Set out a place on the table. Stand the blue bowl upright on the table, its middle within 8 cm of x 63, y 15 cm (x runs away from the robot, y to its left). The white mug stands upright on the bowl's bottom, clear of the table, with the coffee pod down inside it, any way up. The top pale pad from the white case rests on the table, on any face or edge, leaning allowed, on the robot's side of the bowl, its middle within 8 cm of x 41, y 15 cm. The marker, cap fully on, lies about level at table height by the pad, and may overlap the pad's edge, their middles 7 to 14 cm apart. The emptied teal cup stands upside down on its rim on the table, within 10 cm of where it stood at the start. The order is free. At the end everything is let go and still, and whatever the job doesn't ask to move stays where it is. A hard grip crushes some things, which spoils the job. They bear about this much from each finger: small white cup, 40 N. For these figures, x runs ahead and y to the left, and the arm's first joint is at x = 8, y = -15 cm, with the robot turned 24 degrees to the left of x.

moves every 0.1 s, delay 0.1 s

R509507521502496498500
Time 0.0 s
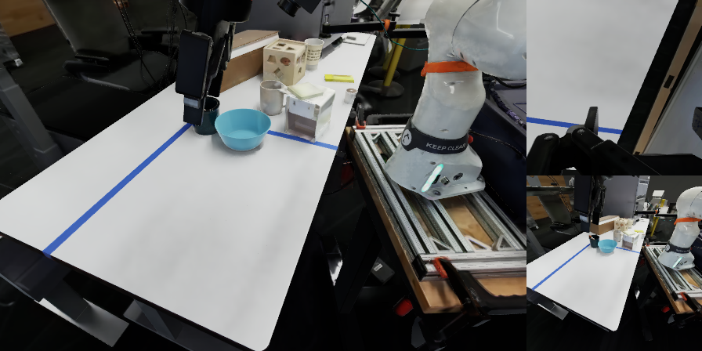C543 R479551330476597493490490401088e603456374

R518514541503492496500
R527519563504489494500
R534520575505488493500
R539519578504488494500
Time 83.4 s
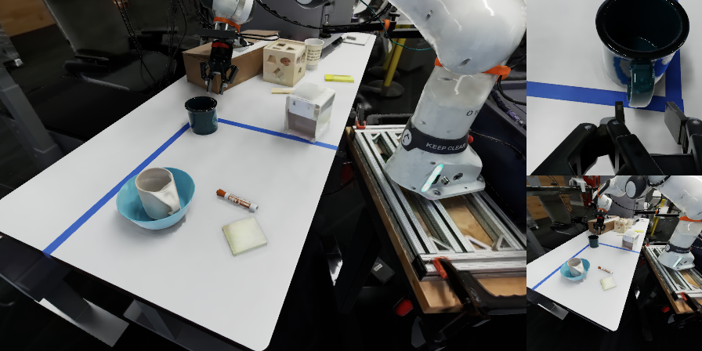C543 R456617476484574435404502527044e536521434

R494523484502502502500
R494521486502501503500
R494518488502501503500
R494516490502501504500
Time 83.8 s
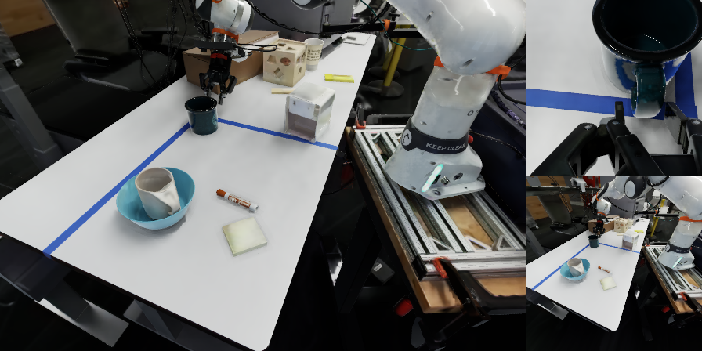C543 R456624471485574435404504527044e535522432

R495513492502501504500
R495512493501502504500
R495511494501502504500
R494511494502501504500
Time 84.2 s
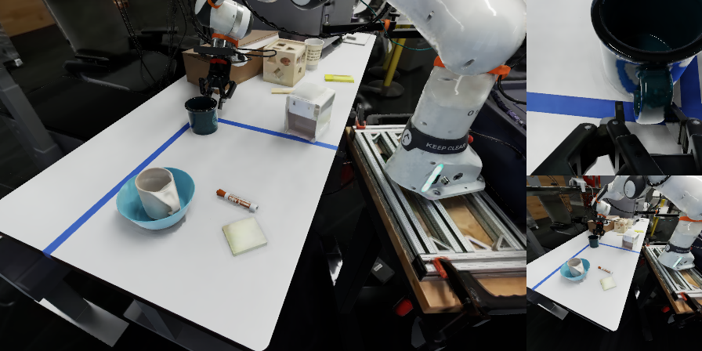C543 R455627469484574435404504528044e534522431

R494511494502501504500
R494511494502501504500
R494511493502501503500
R495510495502501503500
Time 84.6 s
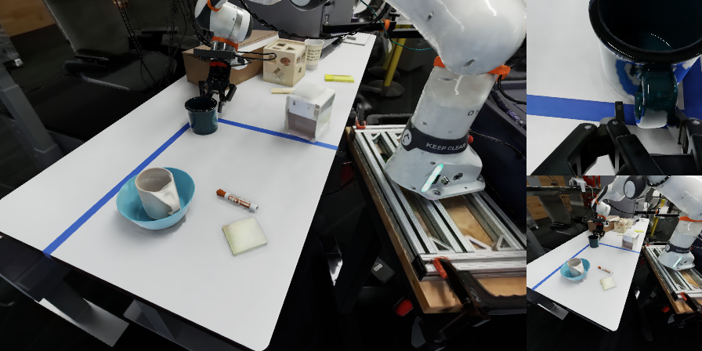C543 R455629467484574435404504528044e534522431

R495508496502501503500
R495506498502501504500
R495505498502501504500
R495504499502501504460
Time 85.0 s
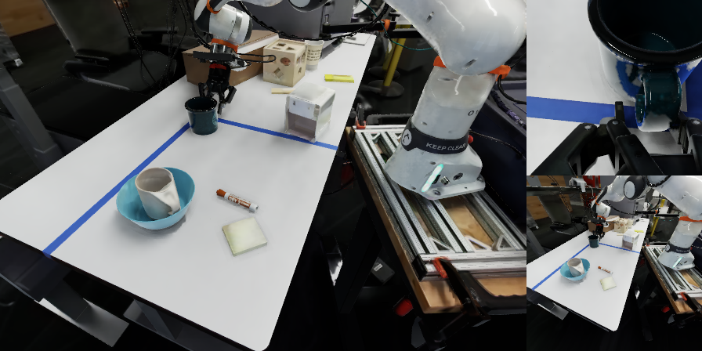C543 R455631467484574435404504528044e533523430

R496504498502501504460
R497503498501501503460
R499500498501501502469
R501498499501500500475
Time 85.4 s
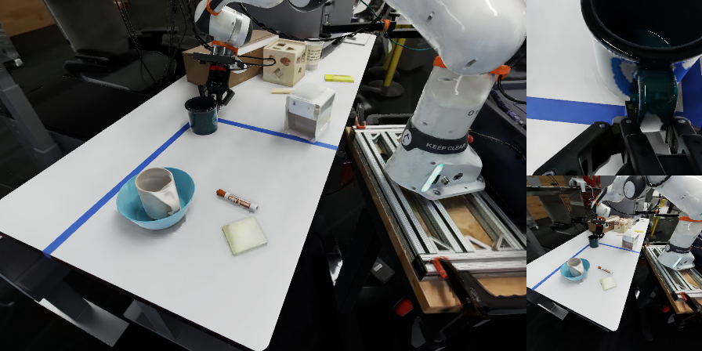C543 R453632467481574436404501529025e533522430

R501498499501500500475
R501499499500500500475
hold
hold
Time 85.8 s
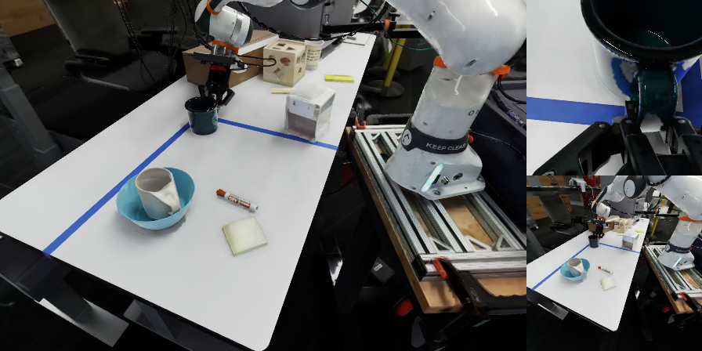C543 R453632466481575436404500529025e533521429

hold
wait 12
R500494499
R500490499
R499477496501500500490
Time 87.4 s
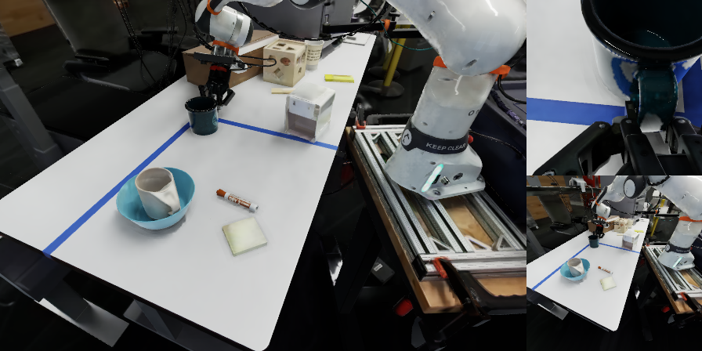C543 R454632466481574436404500529025e533521429

R498463493
R496447488503500499490
R495436485504500499490
R496433480506498499490
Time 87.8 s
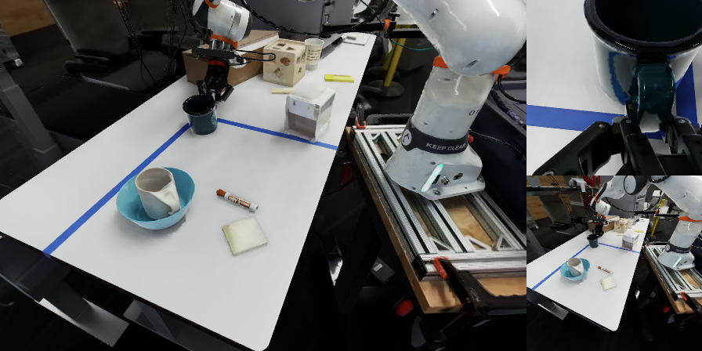C543 R452625465481575437404499528025e533515427

R498435476508496500490
R499446473511490505490
R500456473514484510490
R500470475516473517490
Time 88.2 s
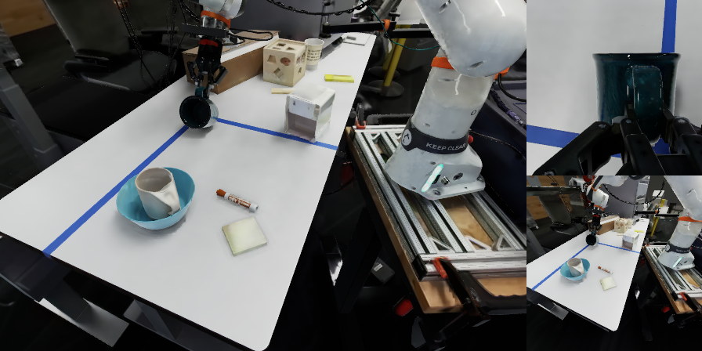C543 R450608459483579441402494520025e534501420

R500479475517464523490
R499486475518456528490
R497490476518450532490
R495491475517447534490
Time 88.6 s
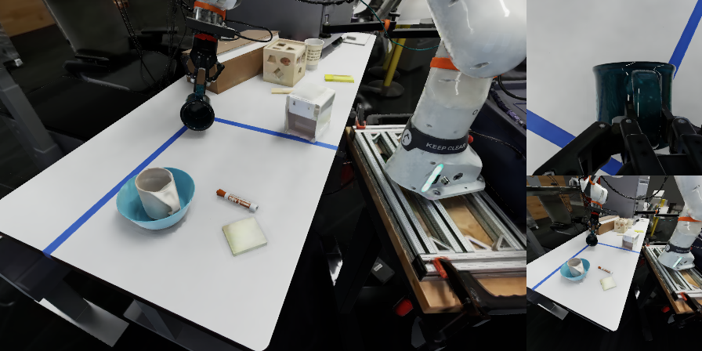C543 R449604451485583447406471482025e536492413

R494490474516445535490
R492489474514445537490
R491488474513445538490
R491486476509446542490
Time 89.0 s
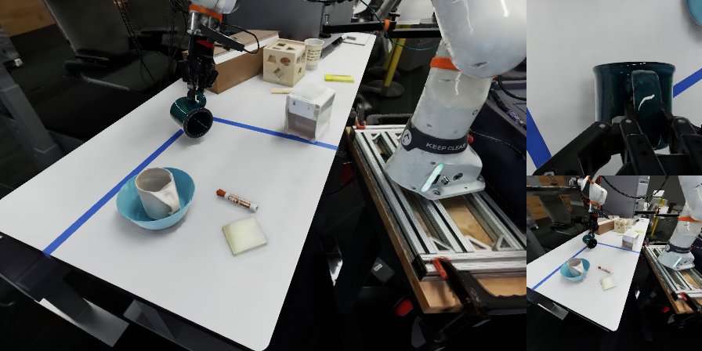C543 R448604441485584449445449433025e539487411

R491486477506447544490
R490485478501449549490
R487485478497451554490
R486484479494457556490
